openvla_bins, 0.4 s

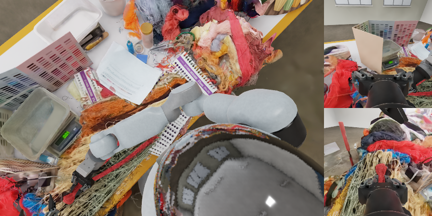R -365 355 885, -54 75 39, -79 -60 7, 21. L -425 318 724, -38 -58 72, 88 -46 9, 101. Camera 1020, 0 -22 -98

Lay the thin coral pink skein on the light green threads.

128 128 129 128 128 128 0 128 128 128 128 128 128 255
